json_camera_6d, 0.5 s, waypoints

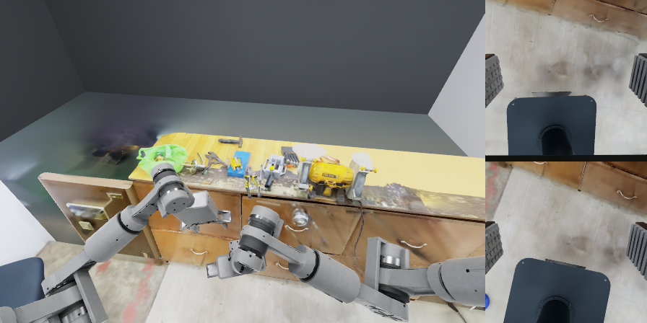R -20 292 645, -9 43 90, 98 -13 16, 81. L -94 207 718, 20 56 80, 98 -18 -11, 81. Base. Camera 761, 0 -77 -64
{"right": {"position": [-0.020, 0.292, 0.645], "rotation": [-0.183, -0.892, 0.413, 0.979, -0.128, 0.156], "gripper": 0.081}, "left": {"position": [-0.094, 0.207, 0.718], "rotation": [-0.078, -0.807, 0.585, 0.978, -0.177, -0.114], "gripper": 0.081}, "base": [0.000, 0.000, 0.000]}

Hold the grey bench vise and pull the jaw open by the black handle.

{"right": {"position": [-0.020, 0.291, 0.645], "rotation": [-0.183, -0.893, 0.412, 0.979, -0.128, 0.156], "gripper": 0.081}, "left": {"position": [-0.094, 0.208, 0.718], "rotation": [-0.078, -0.807, 0.585, 0.978, -0.177, -0.113], "gripper": 0.081}, "base": [0.022, 0.010, -0.030]}
